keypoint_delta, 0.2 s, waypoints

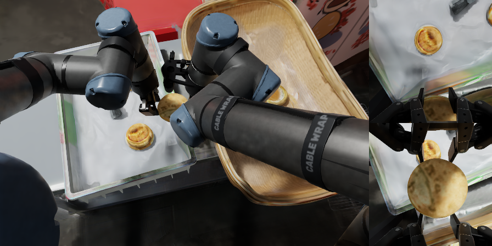R 14 670 386, -16 99 0, 8 1 100, 48. L -91 669 395, 15 99 -2, 7 1 100, 45. Camera 894, -1 89 45, 100 1 0

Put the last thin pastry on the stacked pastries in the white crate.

R480514499499500496499500505 L481515498502499496502500506
